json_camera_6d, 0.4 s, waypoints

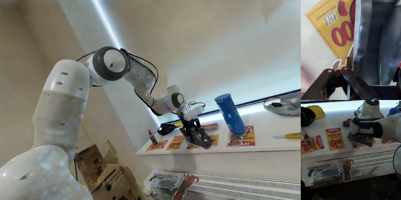R 280 229 762, 45 89 4, -84 43 -33, 59. Camera 400, -45 -89 -4
{"arm": {"position": [0.280, 0.229, 0.762], "rotation": [0.315, -0.115, -0.942, -0.837, 0.434, -0.333], "gripper": 0.059}}

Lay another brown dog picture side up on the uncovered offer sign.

{"arm": {"position": [0.278, 0.228, 0.760], "rotation": [0.316, -0.112, -0.942, -0.837, 0.435, -0.333], "gripper": 0.078}}
